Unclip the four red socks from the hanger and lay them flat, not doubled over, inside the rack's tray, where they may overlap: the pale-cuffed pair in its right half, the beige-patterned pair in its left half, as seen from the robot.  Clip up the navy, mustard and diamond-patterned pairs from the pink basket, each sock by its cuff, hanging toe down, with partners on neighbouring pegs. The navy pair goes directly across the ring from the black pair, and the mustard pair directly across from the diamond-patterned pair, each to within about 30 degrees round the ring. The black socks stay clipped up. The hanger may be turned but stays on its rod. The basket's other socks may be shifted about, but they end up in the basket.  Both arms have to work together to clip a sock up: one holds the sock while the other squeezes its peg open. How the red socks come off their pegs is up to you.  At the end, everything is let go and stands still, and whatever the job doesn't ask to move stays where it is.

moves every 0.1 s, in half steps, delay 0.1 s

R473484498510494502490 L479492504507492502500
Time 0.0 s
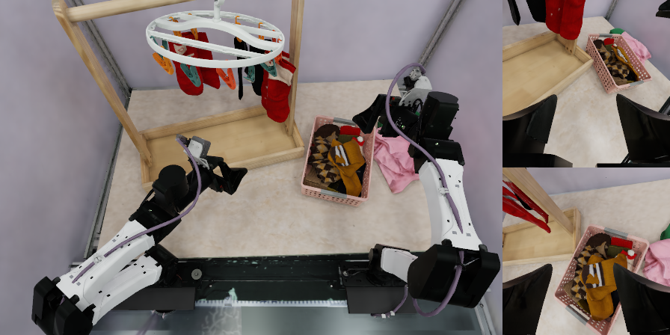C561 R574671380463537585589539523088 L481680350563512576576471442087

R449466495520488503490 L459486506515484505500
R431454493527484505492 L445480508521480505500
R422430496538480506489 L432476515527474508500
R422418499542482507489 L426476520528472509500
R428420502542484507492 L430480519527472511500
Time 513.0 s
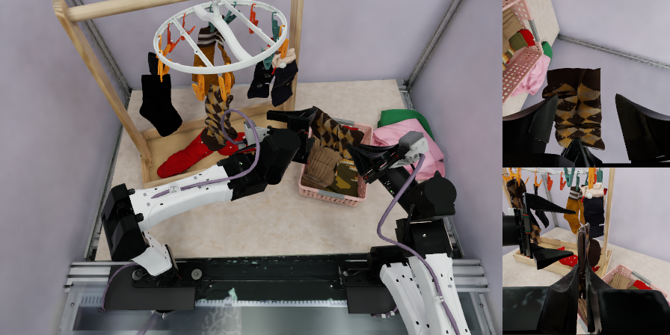C561 R553653347440480578578507562008 L530654363535527590498404529084

R486496488503484503493 L496536496491504520500
R488496487503488503493 L493536496492502515500
R492496491503494503493 L494530497494502514500
R495498494 L494524497495500513500
R497498497 L494520497497500511500
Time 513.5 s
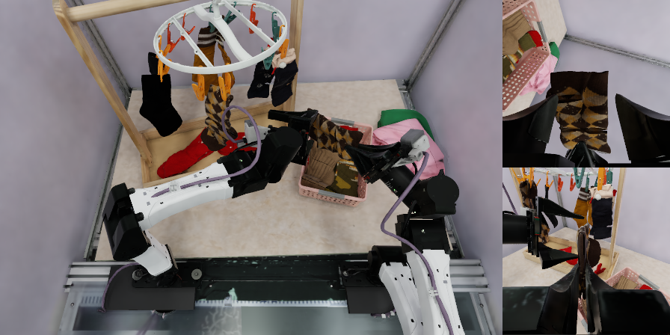C561 R552653347435479573574507567008 L530657363535531588504405532084

L496514498498500507500
L497506500
hold
hold
hold
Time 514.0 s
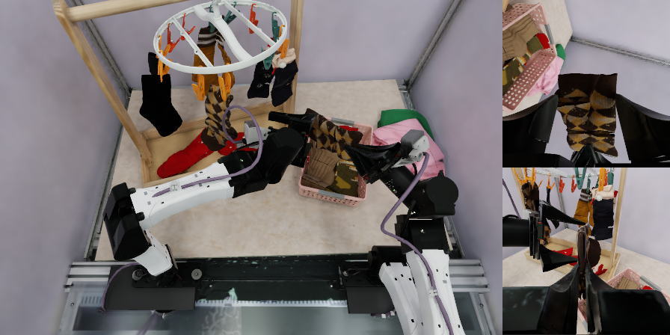C561 R552653346435478572573508568008 L530659363534534588507406534084

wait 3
L504498504
L511498509
L518498513
L522496515
L517496512
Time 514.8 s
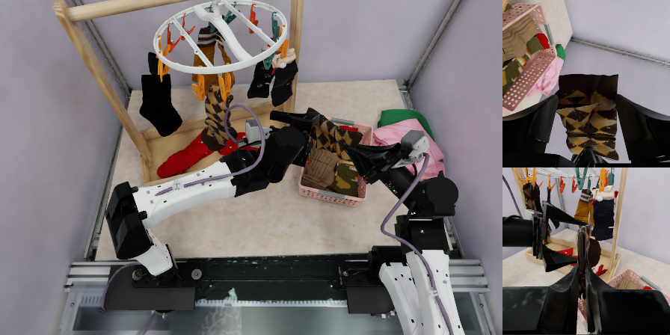C561 R552653346435478572573508568008 L532659364534534588508406534084

L510496507
L504496504
L503500500
L504506499
L504510496
L504516496
L504516496
L504516496
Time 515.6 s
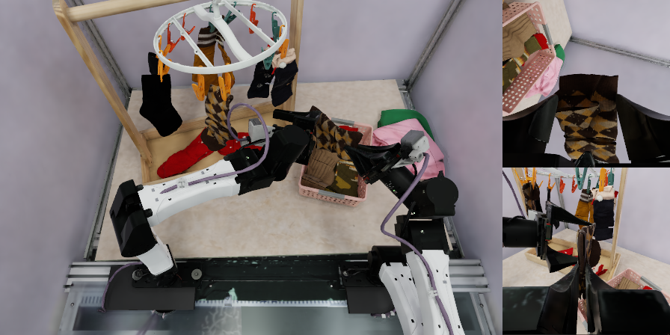C561 R552653346435478572573508568008 L533660365534534588507406533084

L503514494
L503514494
L503514494
L503514494
L502512496
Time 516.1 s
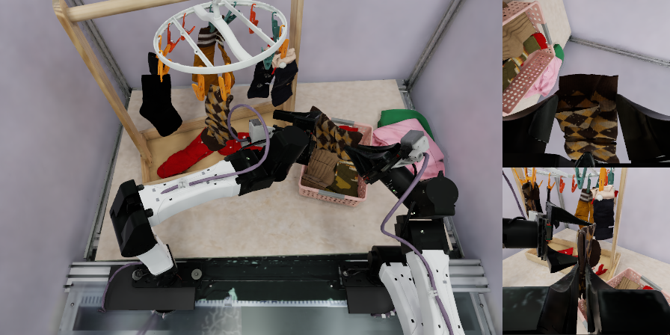C561 R552653346435478572573508568008 L533660365534533588507406533084

L500510494
R501496499 L499508496
R501496499 L497508497
R501494499 L497506500
R501494499 L497506500
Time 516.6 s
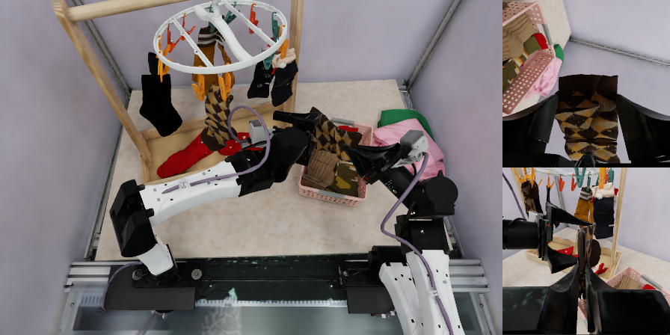C561 R552654346435479573573509568008 L533661365534533588506406533084

R501494499 L497504500
R501494499 L497504500
R501494499 L497504500
R500494500 L497504500
R499494499 L497504500
R499494499 L499504499
R500494500 L499504499
R500494500 L499504499
R500494500 L497504500
R501494499 L496494501
R500494500 L494486503
R500494500 L493476504
R499494499 L493466504
R500496500 L496468501
L499474501
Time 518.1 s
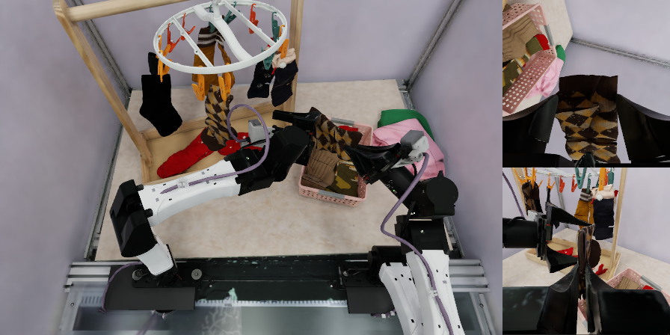C561 R552653346435478572573508568008 L532660365533535588508406534084

L499478501
L500480503
L505480506
L508480509
L515480510
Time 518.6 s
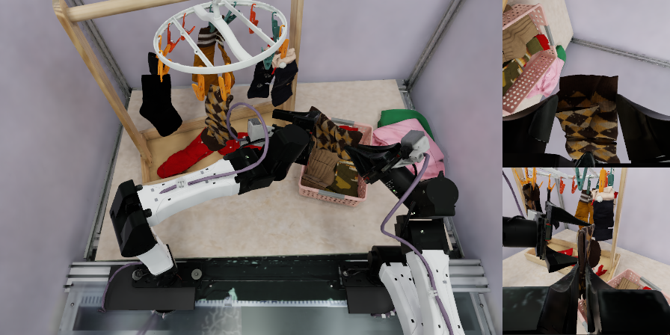C561 R552652346435477572573507568008 L532659365533535588508406534084

R500504500 L519482515
R500508500 L519486515
R499508499 L515488513
R499508499 L511488509
R499508499 L510488510
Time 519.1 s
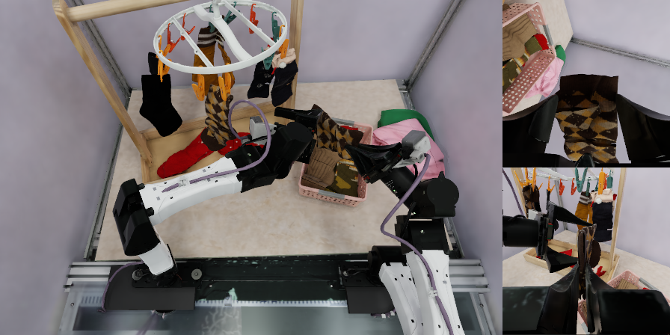C561 R552652346435476572573507568008 L533659365533535588509407534084

R500508500 L510488510
R499508501 L510486510
R499506501 L510486507503502494500
R497506500 L508484506503502494500
R500506500 L507482502503502494500
R500504500 L506482500503502494500
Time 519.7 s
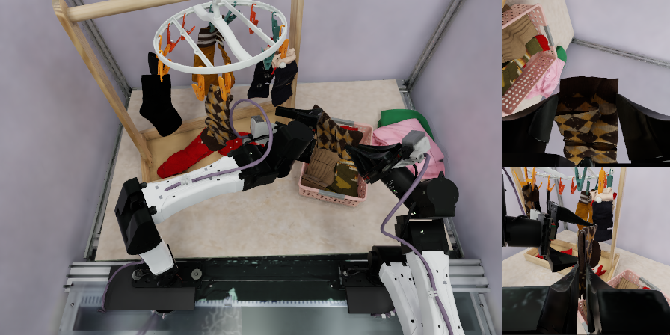C561 R552652346435477573573507568008 L534659366533536587509407535084

R500504500 L504482502503502494500
R497504500 L503484500503500494500
R497504500 L501486501
L500488500
L500492500
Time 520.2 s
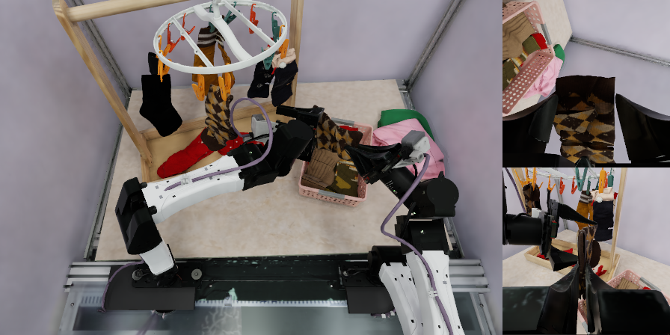C561 R552652346435477572573507568008 L534658367534535587508406534084

L499494499
L499496499
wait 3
L500504497
L502510496
L506516495
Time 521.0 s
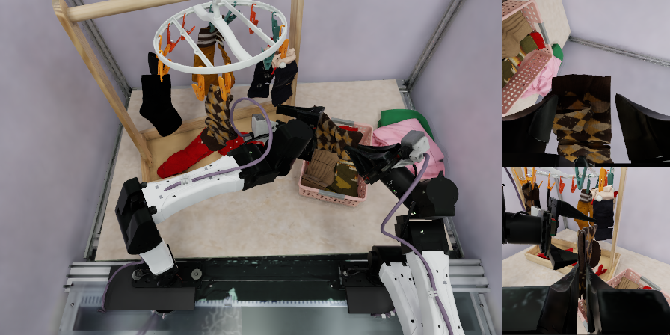C561 R552653346435478573573508568008 L535657367534534588507406534084

L506522492
L504526493
L502530496
L500528494
L504526499503496494500
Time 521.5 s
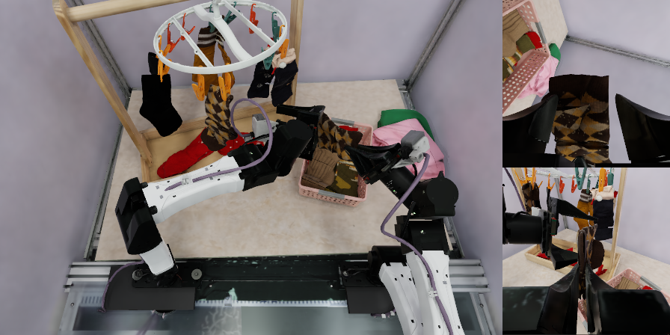C561 R552653346435478573573508568008 L535657367535532588506406532084

L508528500510492485500
L510524502515490475500
L514504503521488467500
L511490503515492472500
R501494499 L508488500511494479500
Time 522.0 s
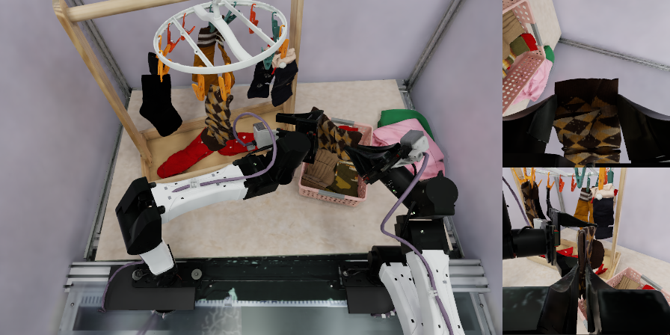C561 R552653346435479573573509568008 L536661368533524591496404526084

R501494499 L507492502506498489500
R501496499 L504504499
R501496499 L506516497
L504518496
L504518496
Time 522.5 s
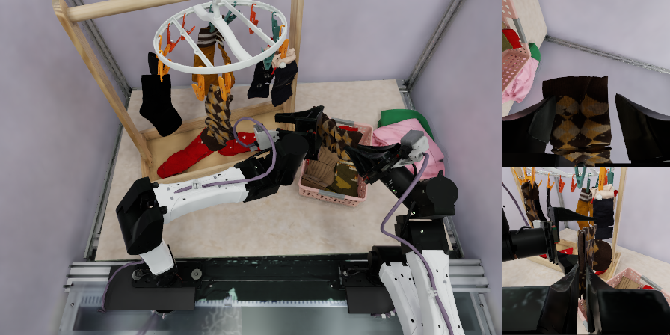C561 R552653346435478573573508568008 L536658368533517593488403522084

L504518496
L504514499
L503508500
hold
hold
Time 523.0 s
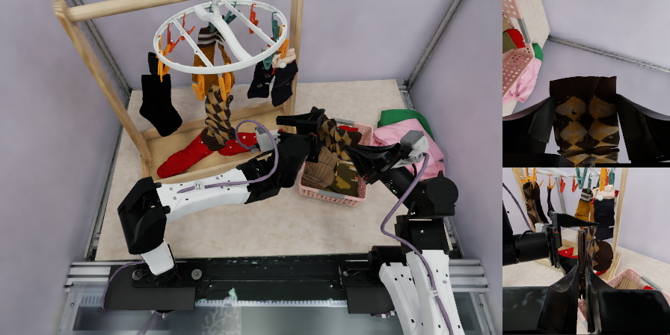C561 R551653346434478572573508568008 L537660368533518593490403522084

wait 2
L499496501499500499493
L497492503499500499493
L499494501500500500486
L499494501499500501486
L499494501500500503486
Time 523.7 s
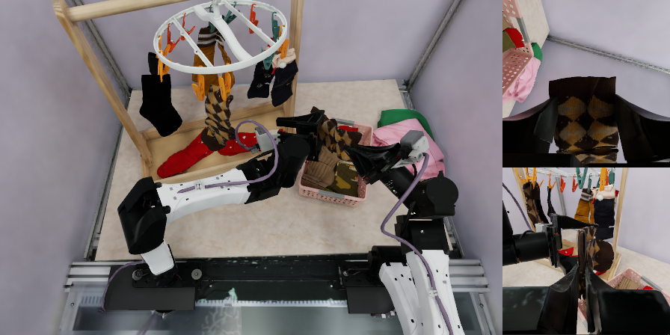C561 R551653346434479572572508569008 L537660368533517593488403522070

L500498500500502503486
L500498500500502503493
L500498500500500503493
L500498500500500503493
hold
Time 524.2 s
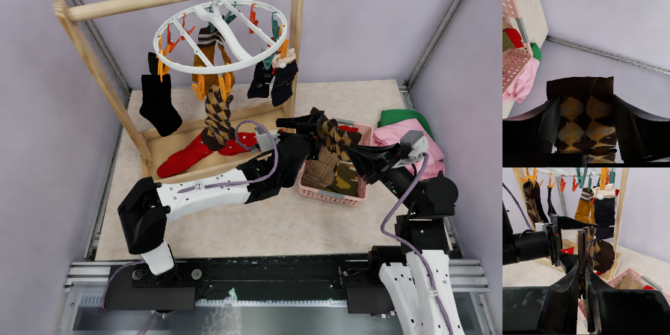C561 R551653346434479572572508569008 L537660368533517593488403522069

hold
hold
hold
hold
hold
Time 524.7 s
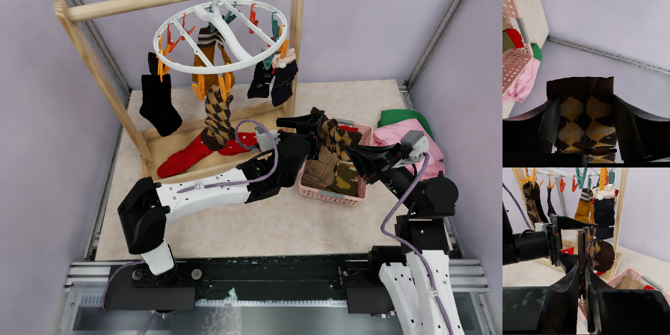C561 R552653346434478572573509568008 L537660368533518593489403522069

hold
R500498500501500499523
R500500500501500499523
R500500500501500499521
R500508503 L500496500
R498512504493500498500 L500492500
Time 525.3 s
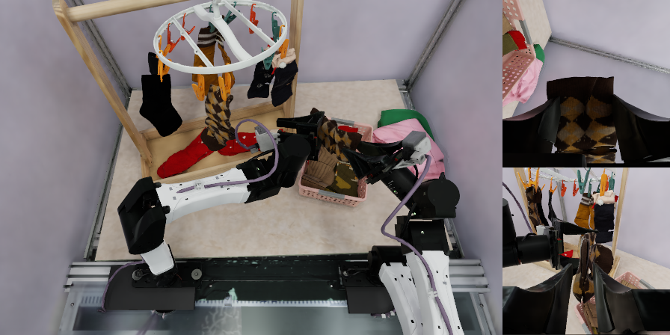C561 R552651346435476572573506569030 L537660368532519593491403523070

R498514504493500498500 L500492500
R498512504493498498500 L500492500
R519518482493500501500 L500492500
R538522459493500501500 L500494500
R546524443496498501500 L500494500
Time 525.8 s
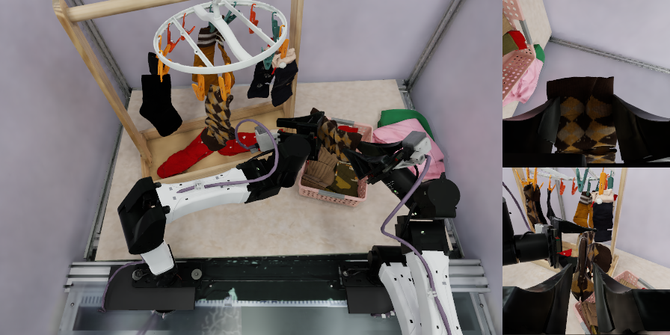C561 R556652345438476574576505565030 L537660368532519593491403523070

R519526450493488501500 L497478494511500509490
R484520463491478503500 L495464489522500521490
R467514473491472503500 L491452481532500531490
R475510482494480503500 L488440478538500535490
R485510490494488503500 L478436477541498538490
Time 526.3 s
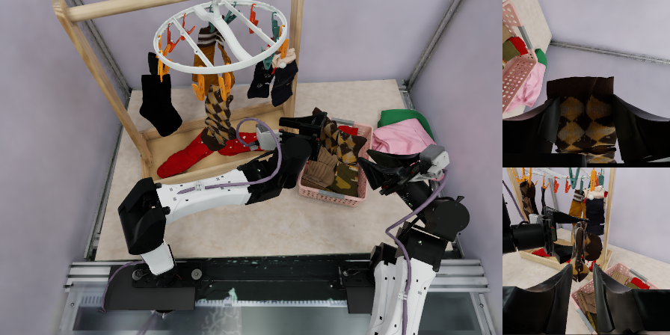C561 R560653340438477575576505565030 L538659366532515594501401515069

R490512495494492503500 L467434476541498538490
R493512498494494503500 L456444473543496540490
R497510500496496501500 L450452473541496541490
R499506501 L446464471542498542490
R500500500 L443470471541498544490
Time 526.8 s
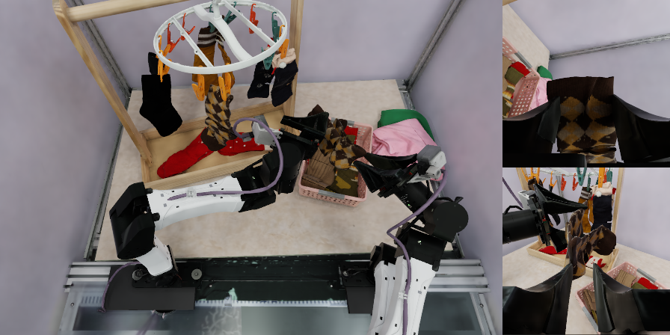C561 R558655339434478572572507569030 L533650361530498595527404490069

L440474468541500544490
L442472467542500542490
L439474467541500541490
L436478467541502541490
L430482467541498541490
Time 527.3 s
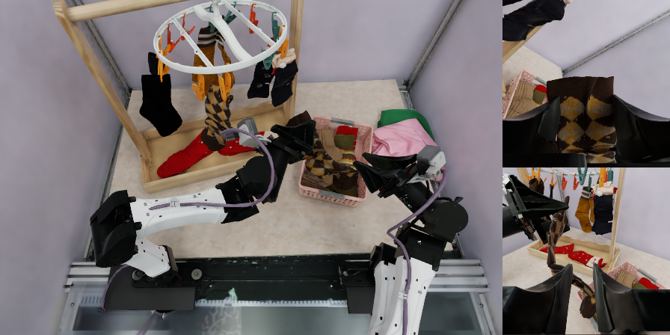C561 R558655339434478572572507569030 L523649357531487594549417472069

L429484465542498542490
R474490505 L432486468541496538490
R446480510499504499500 L437490471538496535490
R429472512497506497500 L444490473534498531490
R437468523499520493505 L446492474533498529490
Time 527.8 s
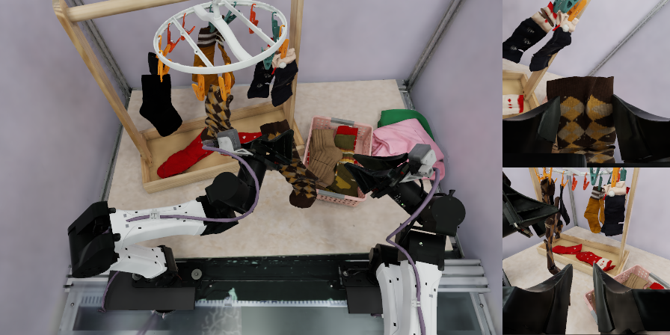C561 R549653336427477564564508576030 L509649353530475592568437461069

R460480551495538491505 L444494476532498528490
R467486561493544490500 L446496477532498528490
R466474557497542491500 L445498480530496529490
R466456548506540495500 L445500483530494529490
R466440543510536499500 L445502485529494531490
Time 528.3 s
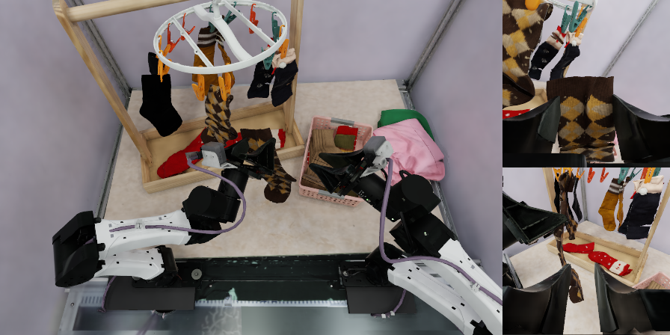C561 R531653338426487565565509576034 L499649349530465589578455456069

R459428535511530503505 L442506491529490531490
R452416531512526507505 L444506492527486529490
R451412527512522510500 L446508495526486528490
R445410524512518513500 L448510497527484529490
R443410521511516515500 L443508498527482529490
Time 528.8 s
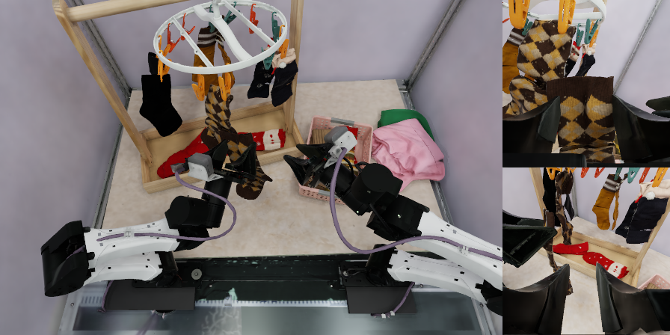C561 R517650342431493572572503569038 L487650348527458587587473459069

R443410518511514515500 L445506497527484526490
R439410516511512515500 L445504497527484526490
R437412515508510514500 L445504497526484528490
R439412514508510514500 L446506495526484528490
R437410512507508516506 L448508494527484529490
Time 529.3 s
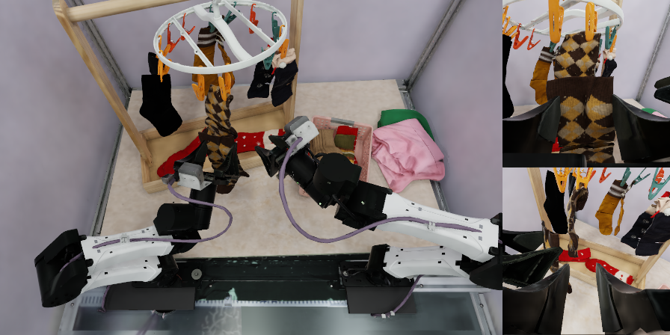C561 R501645346434496575575500566038 L475652349521451585595489470069

R435414512507508513506 L449510495526484531490
R436422513505508511505 L452510496526486531490
R441428522505506511500 L472504493519492523490
R451438527504506510500 L492500491515500516490
R462444530505504509500 L512502492509506513490
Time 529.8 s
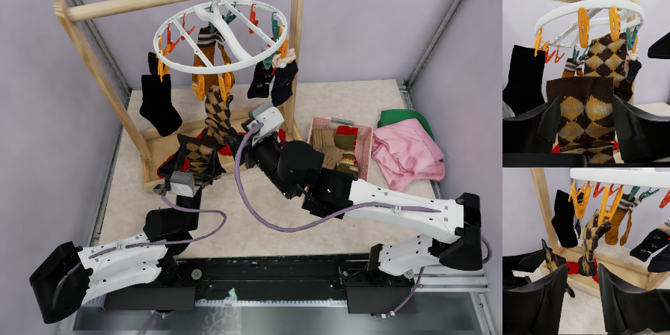C561 R484637349437494577577501564044 L464653349516443581599504483069

R481450523505504509500 L514508495505508511490
R489456524504502507500 L514512498504506510490
R496458525504502507500 L513514499502506511490
R495456527504502507500 L510512499503504509490
R495460524504500507500 L507506499501504504490
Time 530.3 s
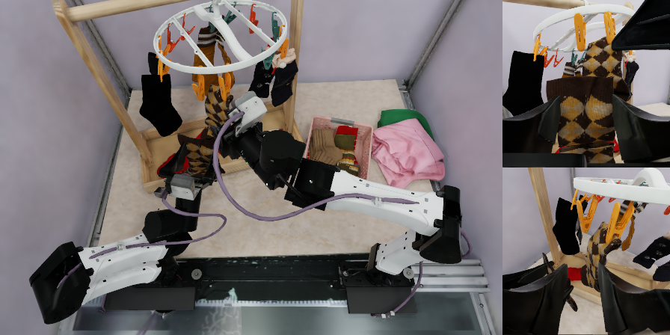C561 R479635353438494578578501562044 L465653348519442579598507481069

R494464517504498507500 L504502499
R495464515504498507500
R494460514504496507500
R494458514505496509500
R497460511505496509500
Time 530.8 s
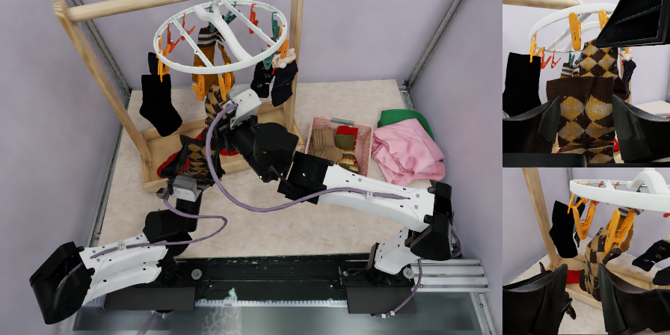C561 R476635357439494579579501561044 L466653348522441578598509480069

R500464506504498507500
R501462501505498509500
R506460500504498510500
R506460500504498510500 L500504503
R506460500504498510500 L500504503
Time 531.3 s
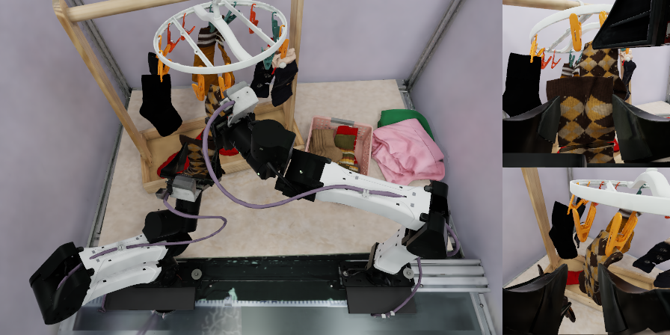C561 R476635358439494579579501561044 L466653348522441578598509480069

R506462500505498509500 L500504503
R506474500503498506500 L500504503
R504486499
R504488499
R503490497
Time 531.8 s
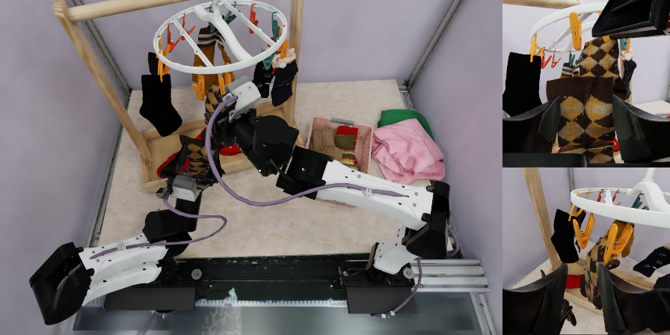C561 R476631358438492578578502562044 L466653348522442578598509480069

R504492499
R504494499
R504494499
R504496499
R504496499
R504496499
R504496499
hold
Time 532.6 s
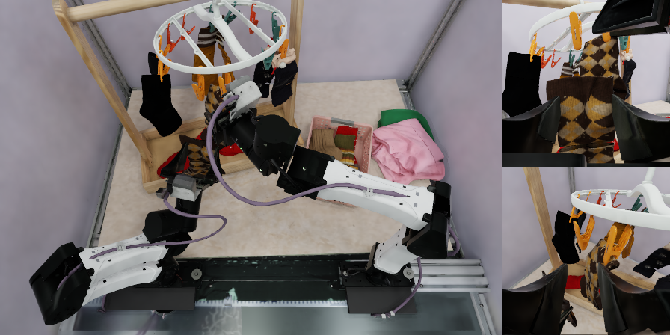C561 R476630358438491578578502562044 L466653348522442578598509480069

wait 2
R499504501
R499504501
R482494516494508508500
R465484530490514515500
R465486530488514514500
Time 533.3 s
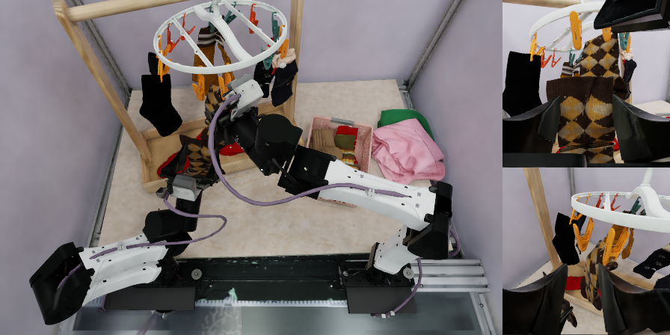C561 R476626359439488579579506561044 L466654348521442578598509480069

R461508537487514509500
R465530538486512500500
R471528533489508500500
R475526535492506497500
R479530533492504494500
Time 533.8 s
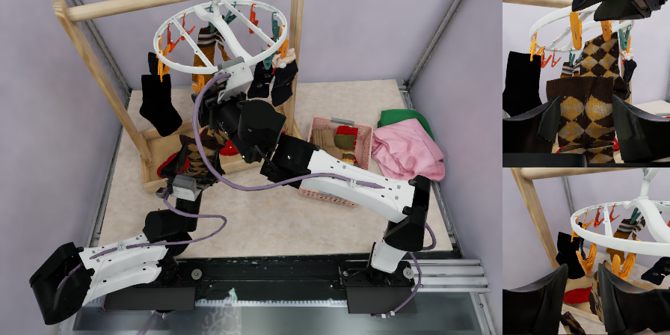C561 R470623364444487582581513557044 L466654348521442578598509480069

R476524533493504496500
R477526525495502494500
R477532519493500493500
R475532518495500491500
R475526520495500494500
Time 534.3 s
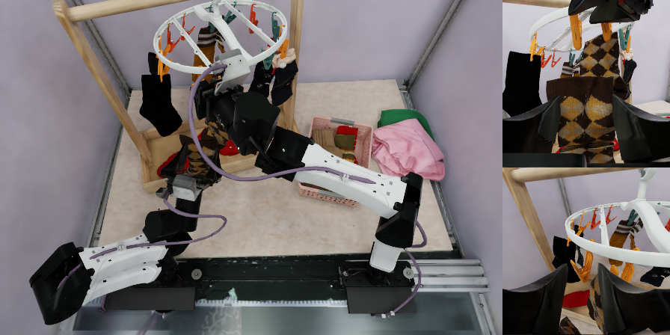C561 R469622368447487584582514555044 L466654348521442578598509480069

R474526522495498494500
R472528520495498494500
R474530516495498491500
R478530512496498493500
R485526511497500494500
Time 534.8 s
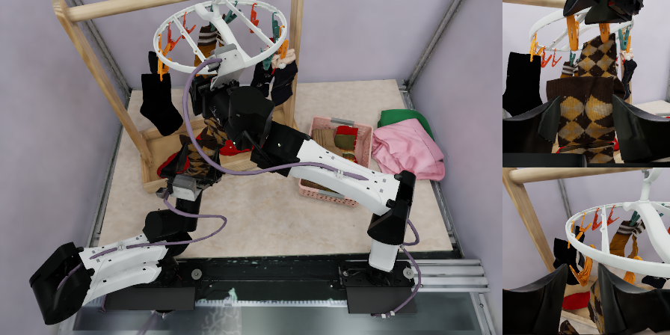C561 R467622370446488583582514555044 L466654348521442578598509480069

R487524509
R487524509
R488524511
R488524508
R491518505
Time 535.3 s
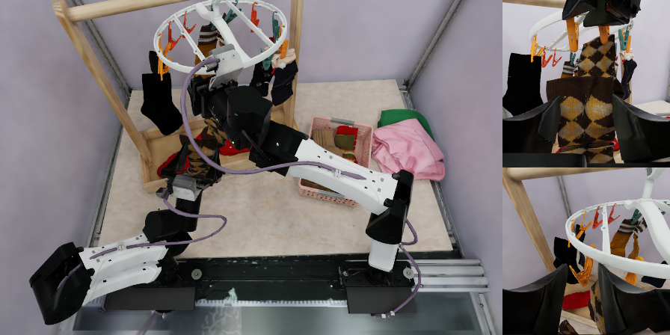C561 R467624371446489584583514555044 L466654348521442578598509480069

R493510501
R497502497
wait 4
R499498499499506501500
R496498498499512501500
R497498500499512501500
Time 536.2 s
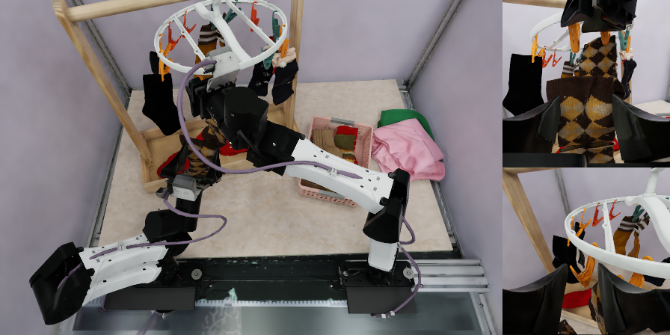C561 R466625372447490584583513554044 L466654348521442578598509480069

R496502498499508499500
R499504496
R502498496
R502498496
R502498496
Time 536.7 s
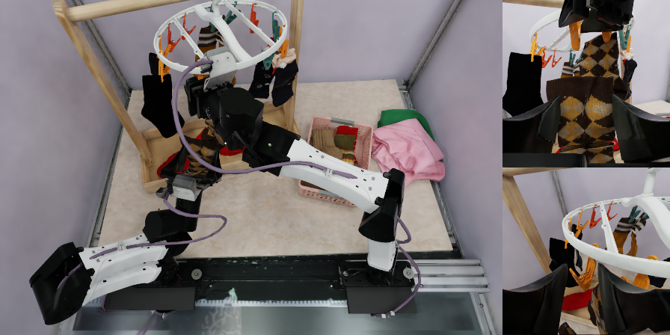C561 R465625372450490586585514551044 L466654348521442578598509480069

R499500496
R499504496
R497504497
R500506500
R499504501
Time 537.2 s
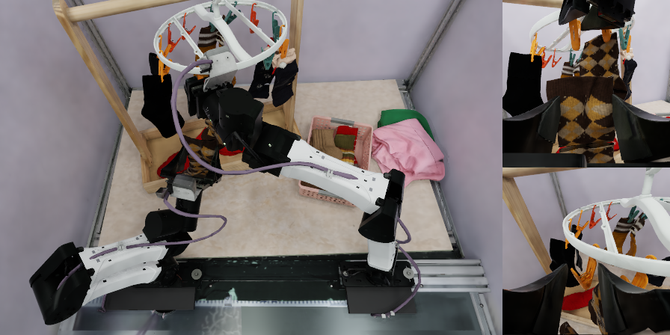C561 R465625372450490586585514551044 L466654348521442578598509480069

hold
hold
hold
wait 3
R504498504500506503493
R505498509500510503493
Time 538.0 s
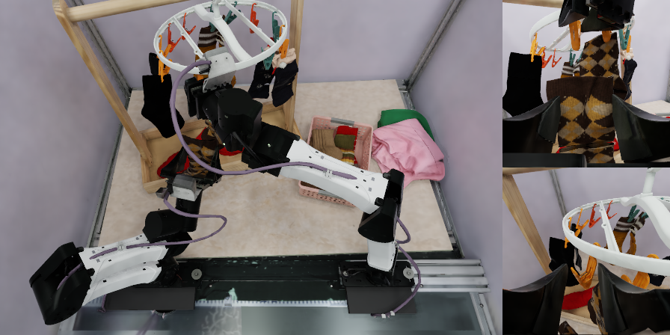C561 R465625372450491586585513551044 L466654348521442578598509480069

R507498510498522507488
R507496510498532510492
R510494507498538513491
R510490505498536513494
R513486502500534514493
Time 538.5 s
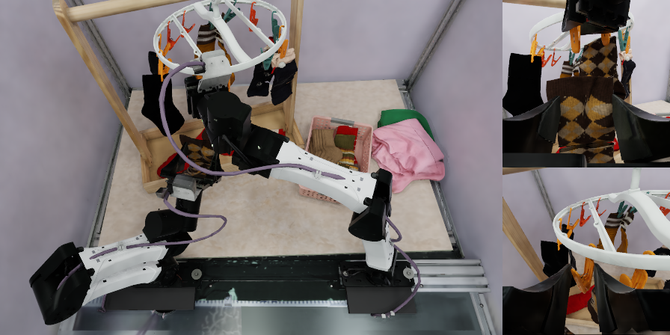C561 R465627374466491594592516535030 L466654348521442578598509480069

R514486500498534513494
R513488499500524511488
R511488500500516508490
R510490499501508507491
R502486496503500506494
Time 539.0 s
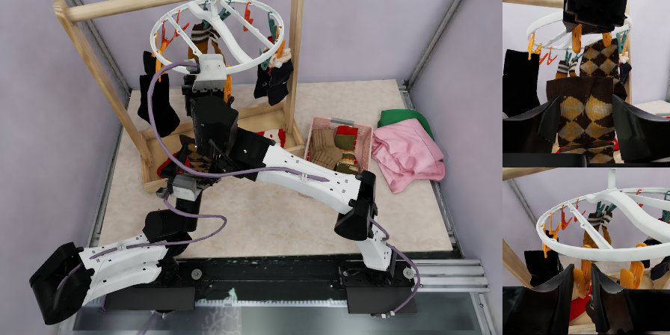C561 R467627374481492598596519520023 L466654348521442578598509480069

R497486494503498506495
R497484494503498506500
R497484494503498506500
R496486496503498506506
R497488497503496506500
